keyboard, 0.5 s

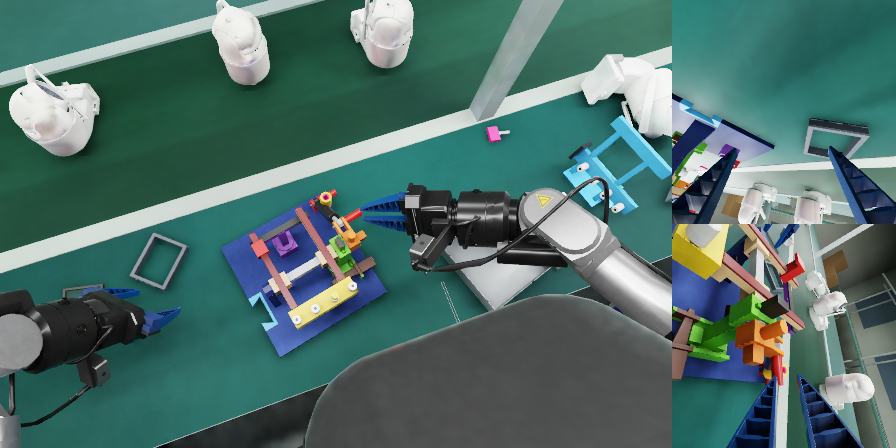R 58 744 283, -91 38 17, -28 -85 45, 19. L -319 801 138, 37 87 34, -90 23 37, 91. Camera 878, 0 94 33, 100 0 0

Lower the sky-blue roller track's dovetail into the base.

R> x1 L> a139 f15 s19 k9 q25 j12
